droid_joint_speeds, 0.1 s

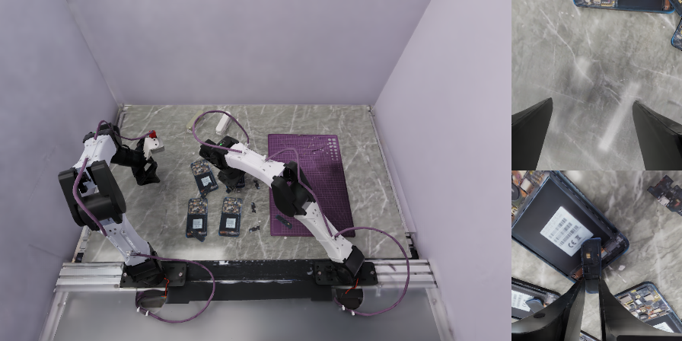R joints 51 147 132 -78 18 92, 321 68 20, 22 -20 -95, -65 -76 1, 16. L joints 19 104 75 -59 43 84, 348 341 91, 27 -63 -73, -91 -41 1, 86. Camera -181 10 954, 52 -3 -85, -1 -100 3

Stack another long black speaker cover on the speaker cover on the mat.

[0.00, -0.10, 0.23, -0.38, 0.00, 0.00, 1.00, 0.00, 0.00, 0.00, 0.00, 0.00, 0.00, 0.00]
